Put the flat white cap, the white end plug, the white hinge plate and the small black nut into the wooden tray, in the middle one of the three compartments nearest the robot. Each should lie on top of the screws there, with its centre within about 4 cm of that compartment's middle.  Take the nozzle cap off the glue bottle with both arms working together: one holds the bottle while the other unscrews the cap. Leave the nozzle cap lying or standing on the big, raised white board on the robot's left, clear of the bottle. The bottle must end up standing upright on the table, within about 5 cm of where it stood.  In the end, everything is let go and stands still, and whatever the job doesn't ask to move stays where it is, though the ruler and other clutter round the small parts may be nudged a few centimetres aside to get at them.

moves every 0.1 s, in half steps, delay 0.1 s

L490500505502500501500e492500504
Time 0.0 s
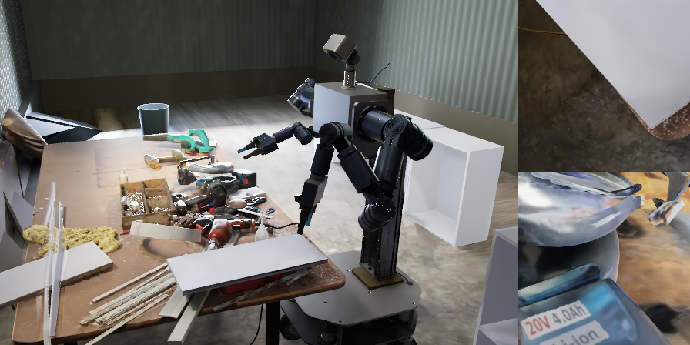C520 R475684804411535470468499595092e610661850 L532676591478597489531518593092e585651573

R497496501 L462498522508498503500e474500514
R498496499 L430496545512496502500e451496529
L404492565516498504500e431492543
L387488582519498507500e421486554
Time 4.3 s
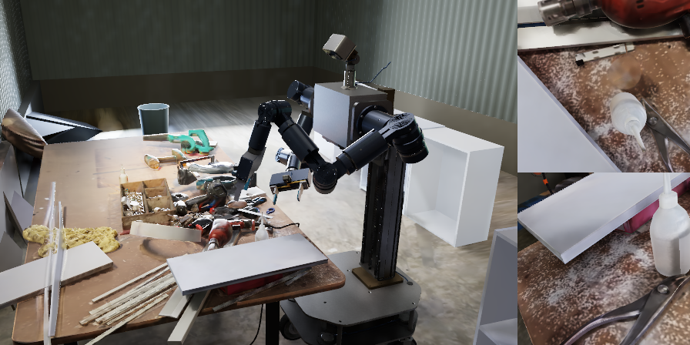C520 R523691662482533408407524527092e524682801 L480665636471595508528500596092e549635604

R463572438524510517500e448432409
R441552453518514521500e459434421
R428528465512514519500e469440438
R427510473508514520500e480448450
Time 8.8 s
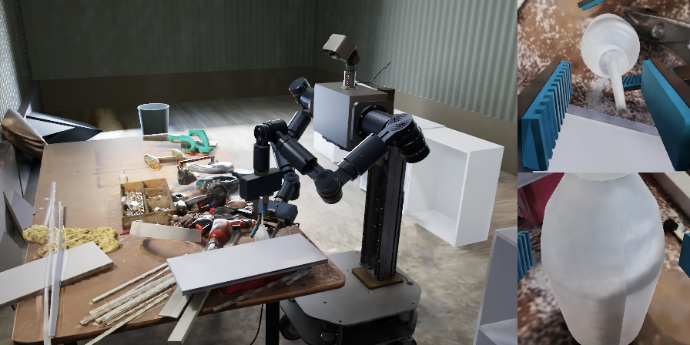C520 R498710638460542419410500545069e520659768 L498690639498600501576501565034e551642604

R499500497 L500504500
L500504500500502500500
R501502498 L500504500501504498500
L501506498
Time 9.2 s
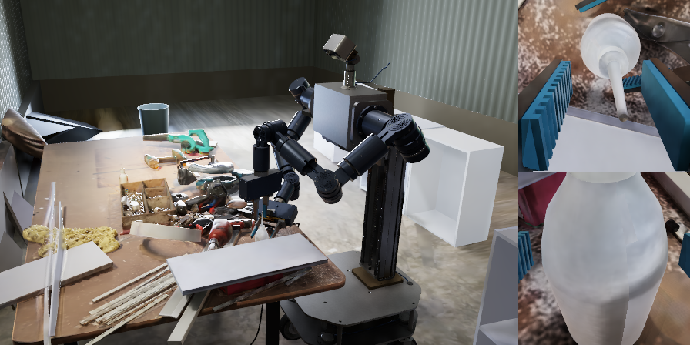C520 R498710638460542419411500545069e520659767 L498690639499600500577500564034e551642605

R499500497e495492496 L501504498
Re493490495 L502504501498502499500
R499500497 L500506500
L500504500501502498500
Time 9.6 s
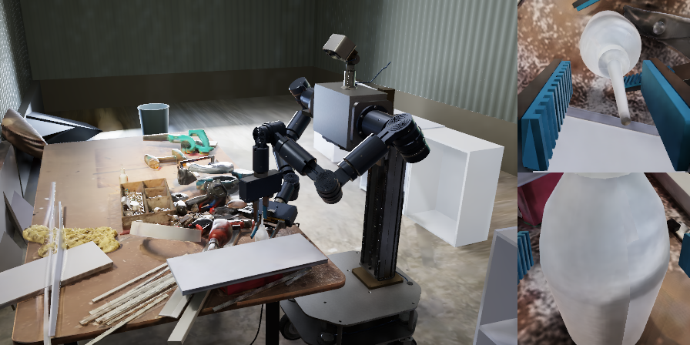C520 R498710637460542419410500544069e520658767 L498691639499600500578500563034e550642605

hold
Le499508508
Le499508508
hold
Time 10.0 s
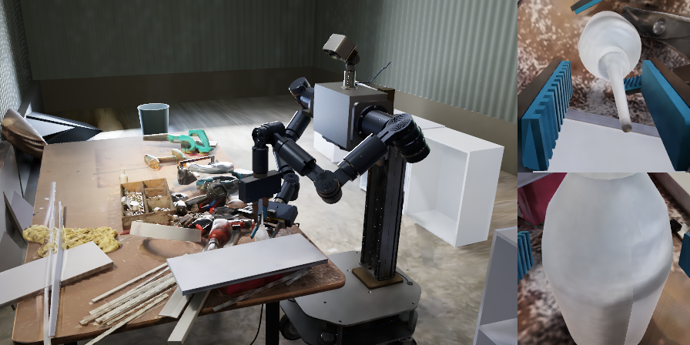C520 R498710637460542419410500544069e520658767 L498692639500600500578500562034e550643606

hold
hold
R500500500500500500465
R500500500500500500465
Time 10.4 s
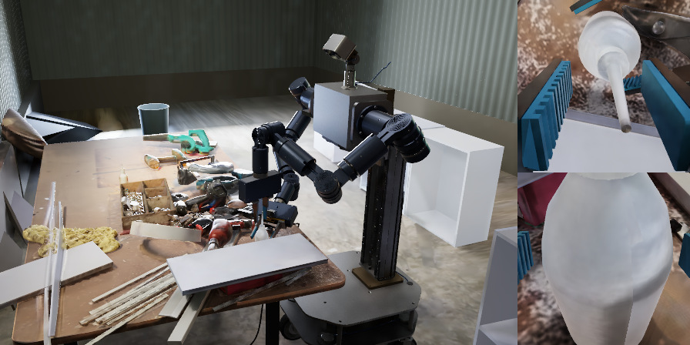C520 R498710637460542419410500544051e520658767 L498692639500600500578500562033e550643606

R500500500500500500483
R500500500500500500486
R500500500500500500486
R500500500500500500486
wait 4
L502508501497500501500
L504516499
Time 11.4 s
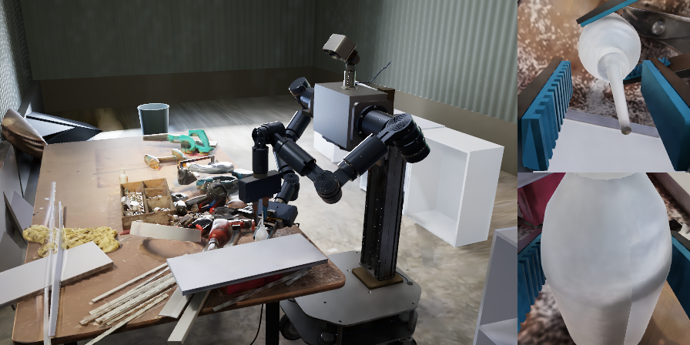C520 R498710637460542419410500544049e520658767 L498692639500600500578500563033e551644606

L506518500
L504512499
L502510501
L502510501
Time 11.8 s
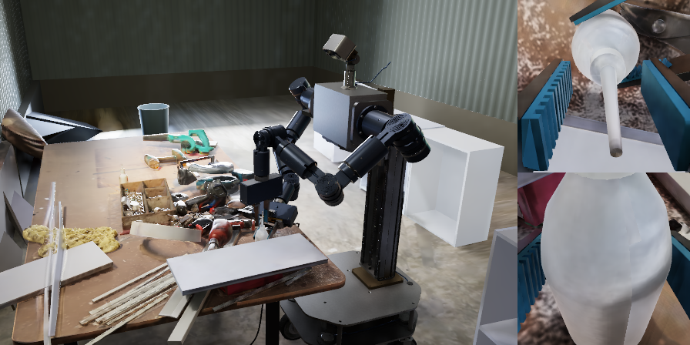C520 R498710637460542419410500544049e520658767 L499695639500600499578501562033e552646606

L502512501
L503512499
L503508499
L502504501e502512511
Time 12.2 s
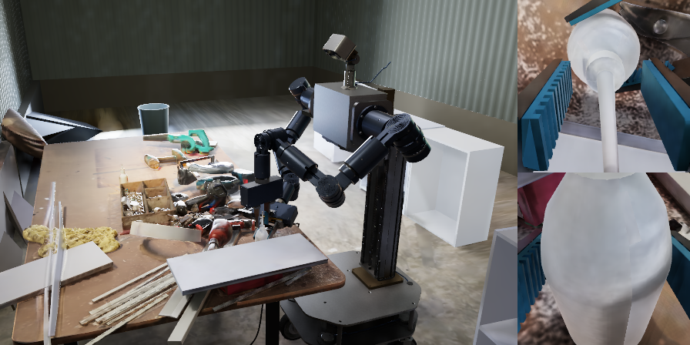C520 R498710637460542419410500544049e520658767 L499697639500600499578500562033e552647606

L500506500e502514511
L500508500
L500506500
L500506500
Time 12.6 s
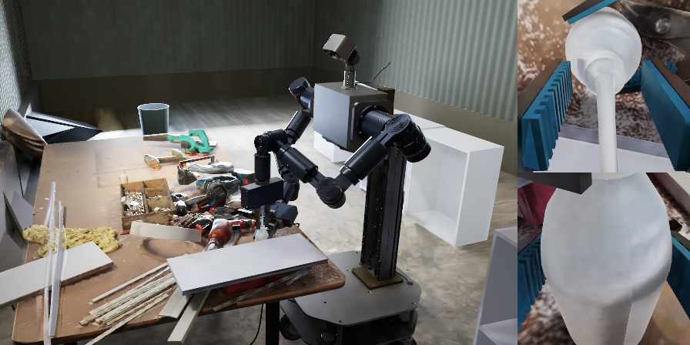C520 R498710637460542419410500544049e520658767 L500699639500600499578501562033e553649607

L500506500
hold
L500504500
L500504500
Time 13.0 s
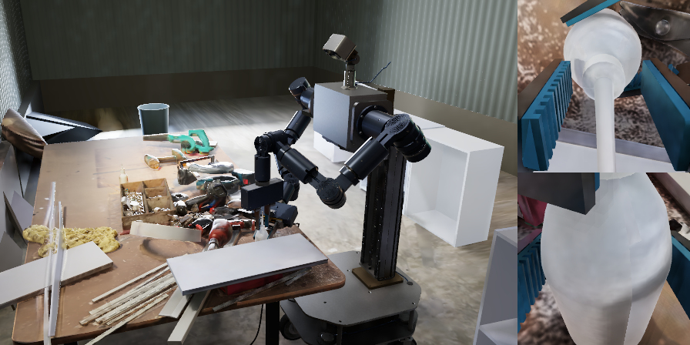C520 R498710637460542419410500544049e520658767 L499699639500600499578501562033e553650607

L500504500
hold
L500502500500500500475
L500500500500500500475
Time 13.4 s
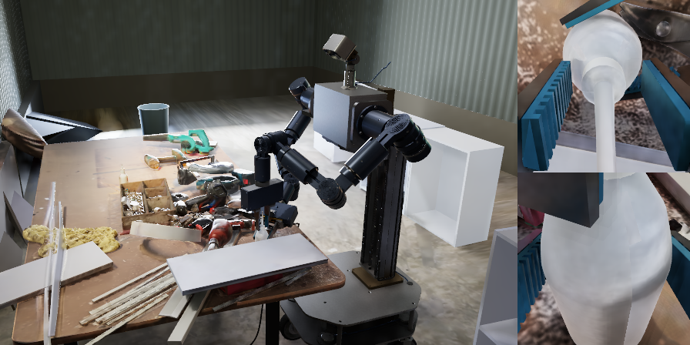C520 R498710637460542419410500544049e520658767 L499700639499600499578501563019e553650607

L500500500500500500491
L500500500500500500491
L500500500500500500491
L500500500500452500490
L500500500500404500490
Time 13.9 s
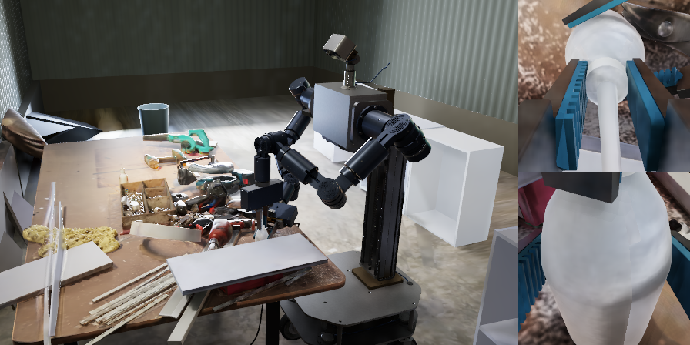C520 R498710637460542419410500544049e520658767 L499700639499600499567501575018e553651609

L500500500500396500490
L500498500500396500490
L501500503500396500490
L501500503500396500490
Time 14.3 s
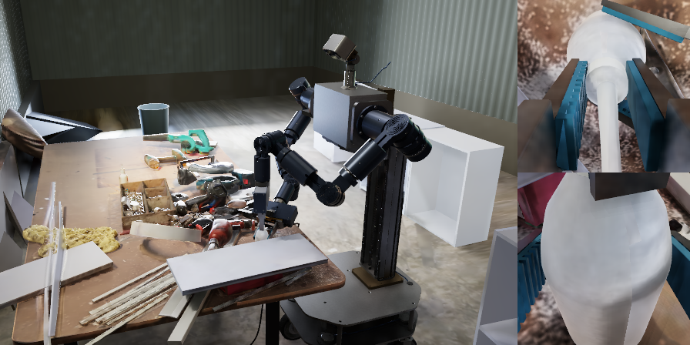C520 R498710637460542419410500544049e520658767 L499700639500600499489501599018e554656616

L499498502500396500490
L499498502500396500490
L501498503500396500490e501508526
L501498503502394501490e502506524
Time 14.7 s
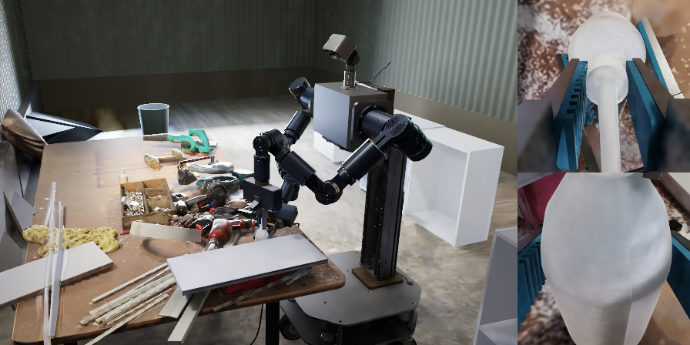C520 R498710637460542419411500545049e520658767 L499699639501600499419502558018e554659624

L500496500502444501490
L500494500500492500490
L500496500
hold
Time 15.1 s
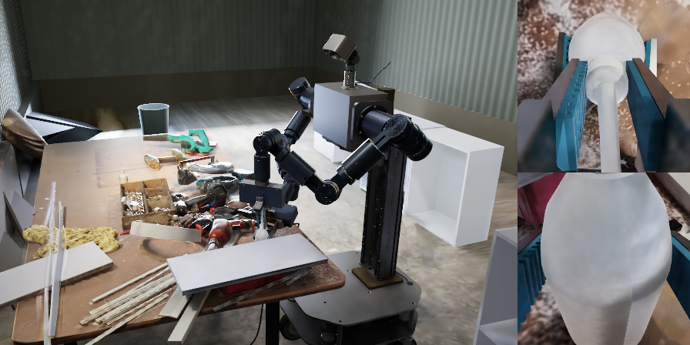C520 R498710637460542419410500544049e520658767 L499699639501600500407501537018e554659626

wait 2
L500486500
L500472500
L501446496
L505424491
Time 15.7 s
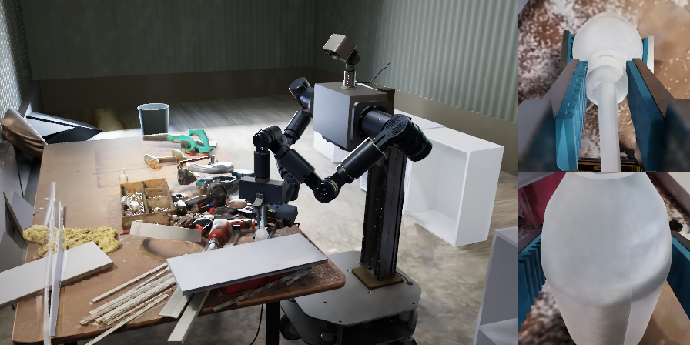C520 R499710637460542419410500544049e520658767 L500692638501600499407502537018e553656626

L503452492e484468479
L499488497e494488481
hold
hold
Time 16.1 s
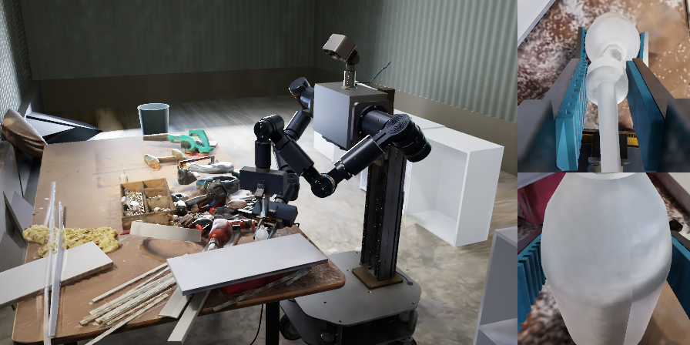C520 R499710637460542419410500544049e520658767 L500686637501600500407501537018e550652624

hold
L499502497500502500490e499498496
L498506489500510500490e501500485
L495512473500520500490e505500470
L495516462499528502490e510500455
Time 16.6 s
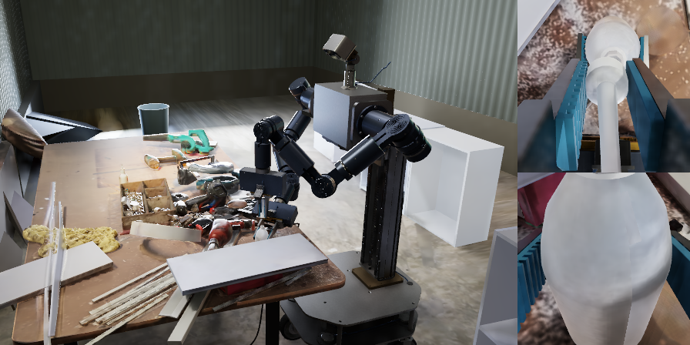C520 R499710637460542419410500544049e520658767 L500688635501600500410501544018e551652620

L496520454499534502490e514500445
L498522446497538501490e516498438
L500522441497542501490e521494431
L506524438500544500490e525492430
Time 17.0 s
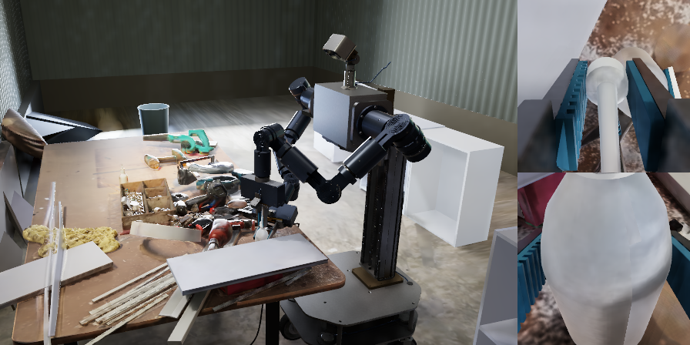C520 R499710637460542419410500544049e520658767 L499692624500600499428501569018e555652608

L511524436500542500490e528490429
L512522438500540500490e528488434
L514518443501536498490e528486440
L517516449501532498490e525484448
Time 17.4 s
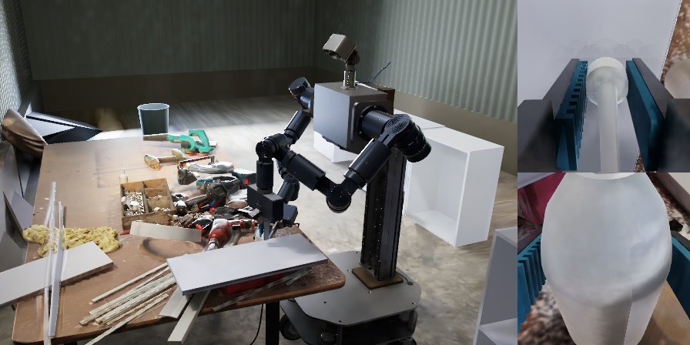C520 R499710637460542419410500544049e520658767 L502697611500600499454501589018e561650594

L515512459501526498490e524486458
L513508471501518498490e517488470
L506506483500510500490e511494483
L502502494e504498495
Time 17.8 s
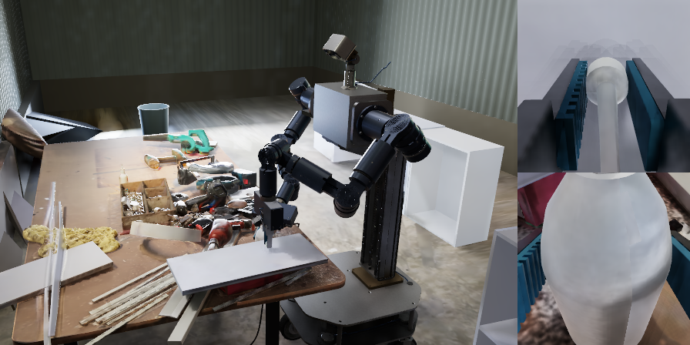C520 R499710637460542419410500544049e520658767 L504699604501600500467501595018e564647587

hold
hold
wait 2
L499510497
L499518497
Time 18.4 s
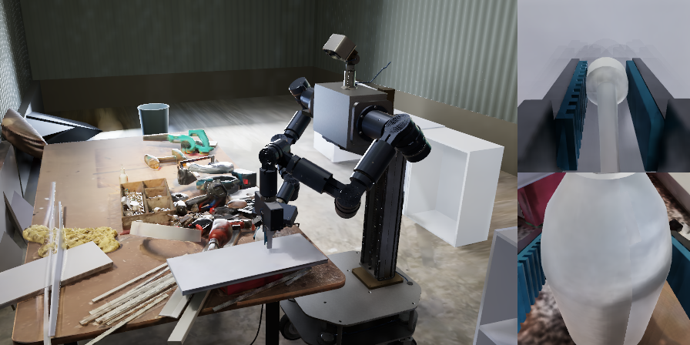C520 R499710637460542419410500544049e520658767 L504699605500600500468500595018e565647586

L500518500
L500514500
L500510500
L500506500
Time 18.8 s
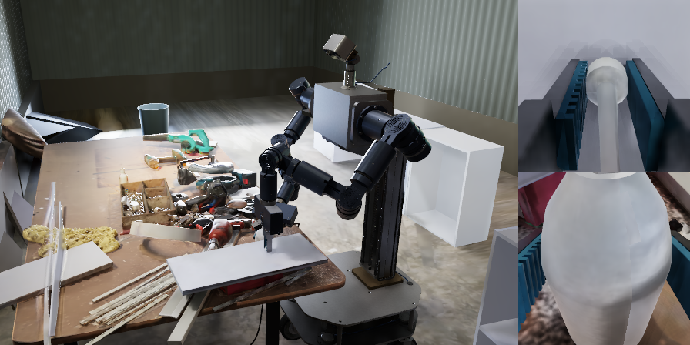C520 R499710637460542419410500544049e520658767 L504703604500600500468500595018e566649587

L500504500
hold
L500502500500500500517
L500500500500500500517
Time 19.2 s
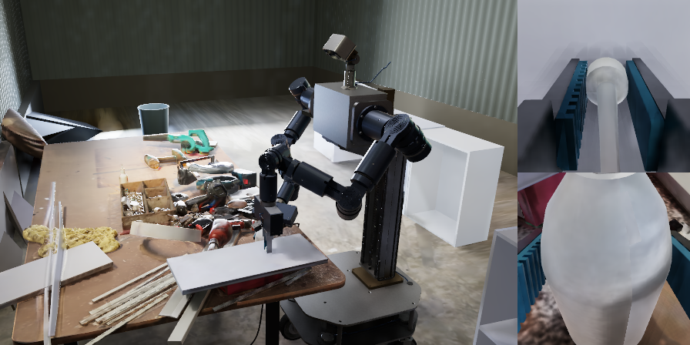C520 R499710637460542419410500544049e520658767 L504703605500600500468500595028e566649587

L500500500500500500506
hold
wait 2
L500458500
L500416500
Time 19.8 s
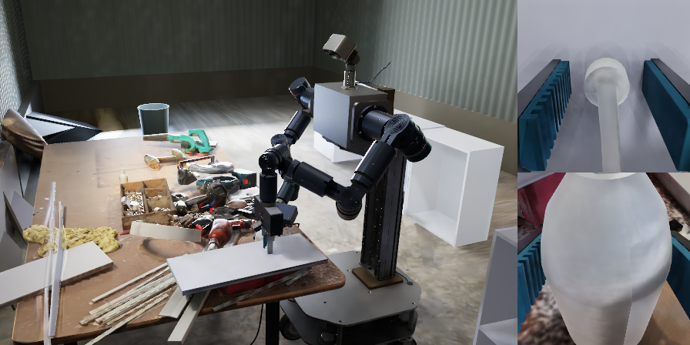C520 R499710637460542419410500544049e520658767 L504700604501600499468501595035e565647586

L497404501499502502491
L495404502499502504491
L480414508495508513500
L467422514493516525500
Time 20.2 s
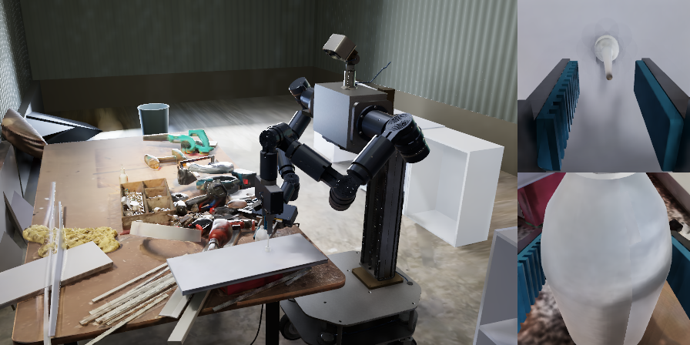C520 R499710637460542419410500544049e520658767 L502680605496600498471501596027e561639586

L482458508496510516500
L497492501e501490492
Le502492494
hold
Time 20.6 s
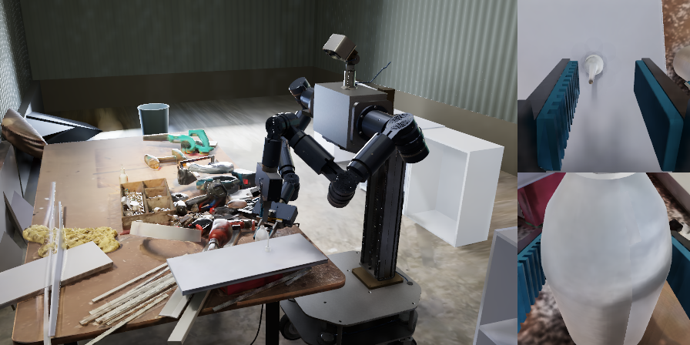C520 R499710637460542419410500544049e520658767 L500675606489599497475500597027e561636585

hold
R500500500500500500520
R500500500500500500520
R500500500500500500508
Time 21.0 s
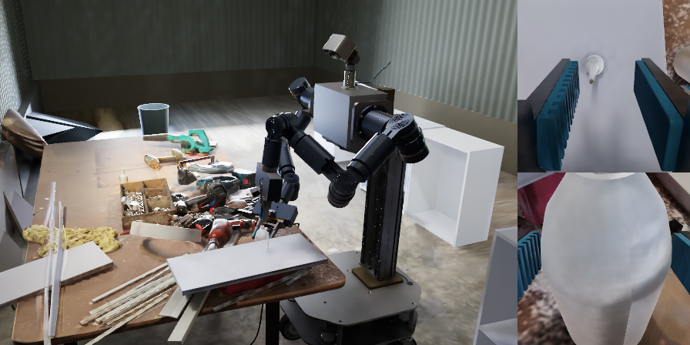C520 R498710637460542419410500544068e519658767 L500675606489599497475500597027e561636585

hold
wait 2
R514478531
R529456562
R523444566508500496484
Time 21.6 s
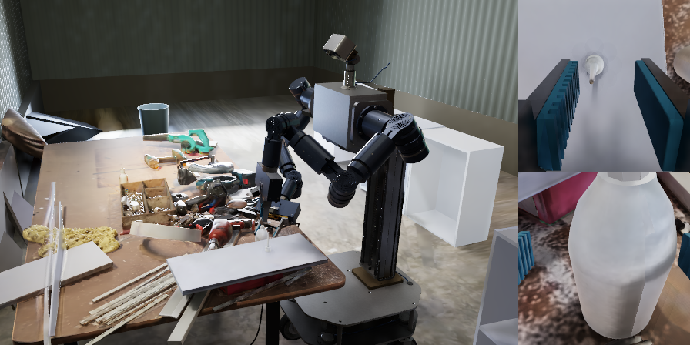C520 R503705643460542419410500544068e514657770 L500675606489599497475500597027e561636585

R520438561514500492484
R518432556517502487495
R522426551523502485500e476472502
R511460528514500492500e496494501
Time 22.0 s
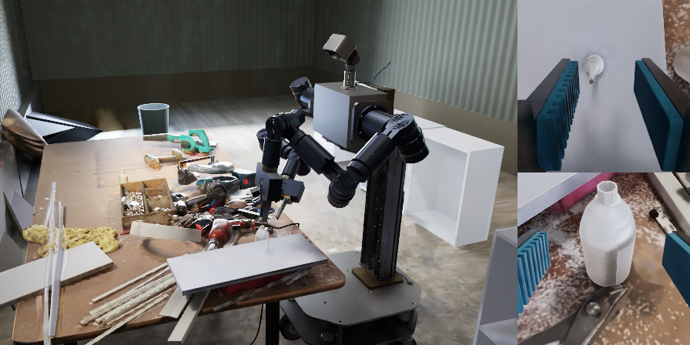C520 R506690656463556426410500544053e504653775 L500675606489599497475500597027e561636585

R502494507
hold
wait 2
R490496503500504500500e500500500
R467484514504510499500e498496499
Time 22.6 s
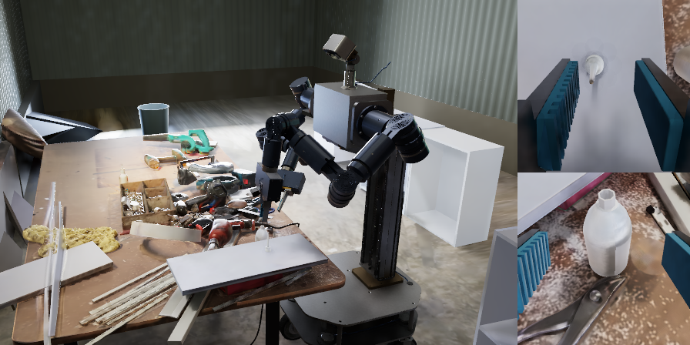C520 R507689656464558427411501545053e503652775 L500675606489599497475500597027e561636585

R445470529510518497500e496494499
R429464549514524492500e494492498
R427464567519526488500e494490500
R434468580523524485500e494490498
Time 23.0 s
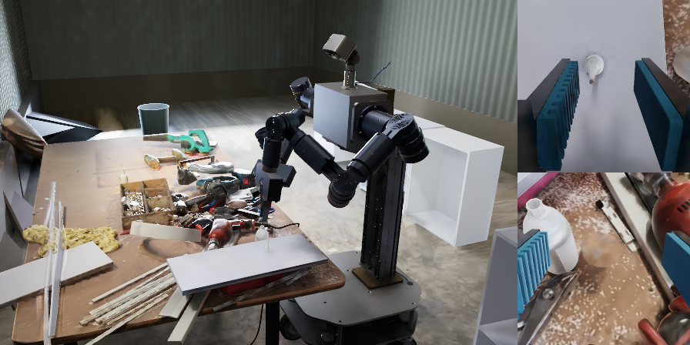C520 R493682667456567440420500559053e503650775 L500675606489599497475500597027e561636585

R453474589527520480500e494490498
R472484594530514477500e495490496
R491486588525508477500e497494497
R500490575522502480500e498496499
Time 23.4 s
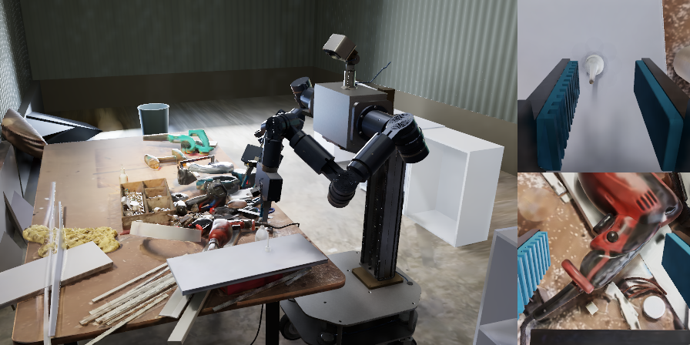C520 R486678687463584461427499568053e502649775 L500675606489599497475500597027e561636585

R507494558519498483500e499496497
R507496534510498489500e498498499
R502498511e500500500
hold
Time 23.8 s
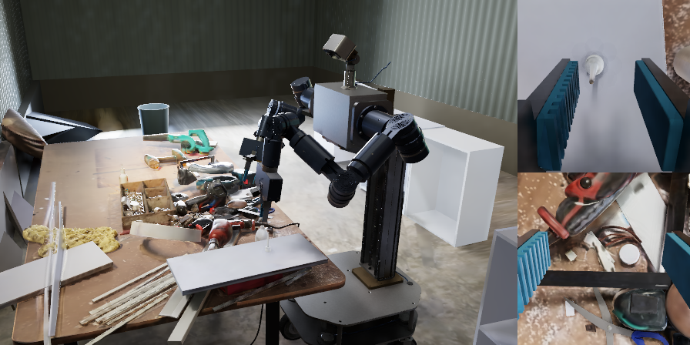C520 R487677695470590468426499567053e501648774 L500675606489599497475500597027e561636585

hold
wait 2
R500506500e500500500
R499522497508498496500e501496496
R500544494515494493500e503492491
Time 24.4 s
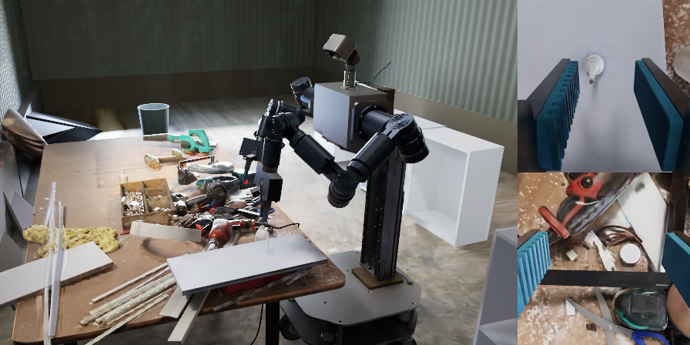C520 R486679695472591471425499567053e501648774 L500675606489599497475500597027e561636585

R498562493519492490500e503492491
R497576497519494488500e504490489
R493582502520496486500e507488488
R488584509519498483500e507488486
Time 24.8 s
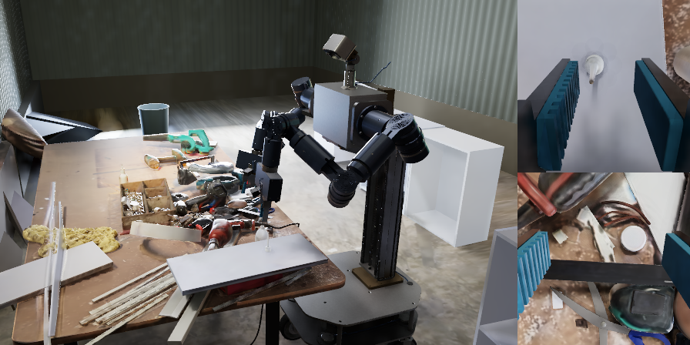C520 R486695695482597484422496562053e503645771 L500675606489599497475500597027e561636585

R485578512517500483500e507486486
R481572517514502484500e507486486
R481558517510504489500e507488488
R479548516508506490500e506490489
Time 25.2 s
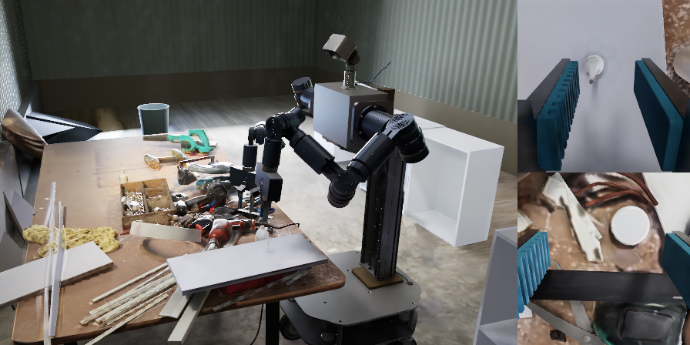C520 R482711698493600495422498563053e504643769 L500675606489599497475500597027e561636585

R483534513505504493500e505492491
R491518507e501496496
R497506503e501498498
hold
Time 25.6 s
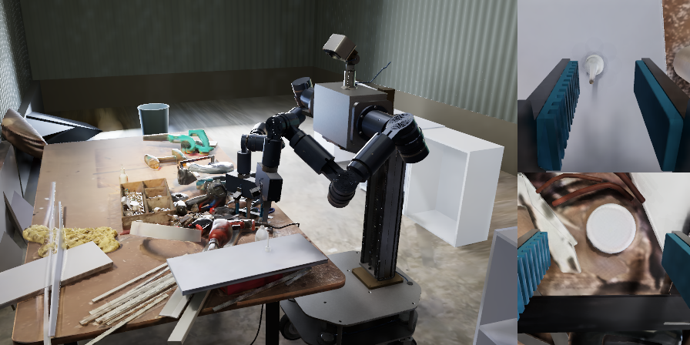C520 R480716700496600497423499564053e505642767 L500675606489599497475500597027e561636585

hold
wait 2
R498506499501500498487
R497514501501502498487
R497510501
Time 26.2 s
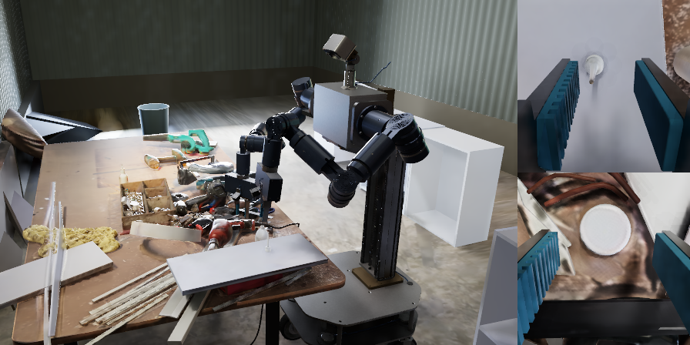C520 R479717700497600497423499564041e505642767 L500675606489599497475500597027e561636585

R498510499
R498514499
R500510500
R500504500
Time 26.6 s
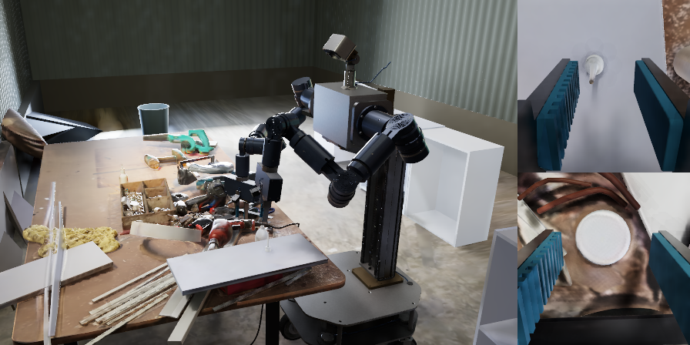C520 R479719700497600497424499565041e506642767 L500675606489599497475500597027e561636585

R498504499
R500506500
R500506500
R501506498
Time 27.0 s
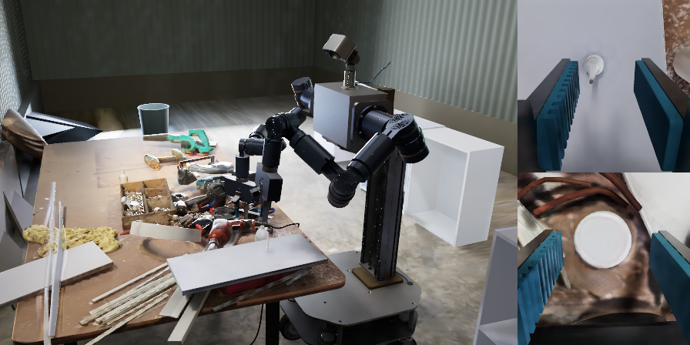C520 R478720700497600497424499565041e506642766 L500675606489599497475500597027e561636585

R501504498
R500504500e495494502
R500506500e495494502
R500506500
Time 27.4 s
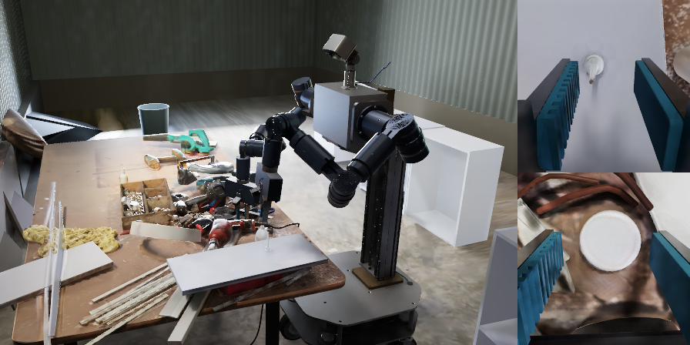C520 R479722700497600497423500564041e506642766 L500675606489599497475500597027e561636585

R501504498
R500504500
R500504500
R500504500
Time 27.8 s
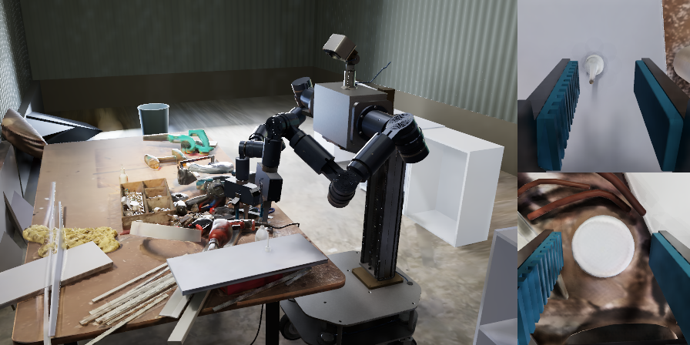C520 R478722700496600497424499565041e506642766 L500675606489599497475500597027e561636585

R500504500
R500504500
R500504500
hold
